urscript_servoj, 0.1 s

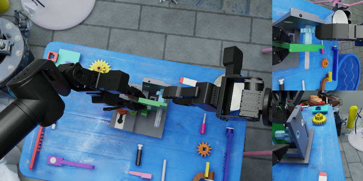R joints -12 -37 28 -87 -110 57 -20, 361 -90 121, 15 72 -67, -14 -66 -74, 42. L joints -27 30 -55 -79 0 5 -57, 347 -9 91, -16 -72 -67, -98 21 1, 8. Camera 172 0 1089, 21 0 -98, 1 -100 0
servoj([-0.2141, -0.6487, 0.4838, -1.5237, -1.9142, 0.9959, -0.3478]) # right
rq_move(141) # right
servoj([-0.4717, 0.5166, -0.9673, -1.3869, -0.0049, 0.0837, -1.0020]) # left
rq_move(233) # left

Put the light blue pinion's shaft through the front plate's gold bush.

servoj([-0.1350, -0.8043, 0.4044, -1.6445, -1.9332, 1.0381, -0.3005]) # right
rq_move(142) # right
rq_move(255) # left
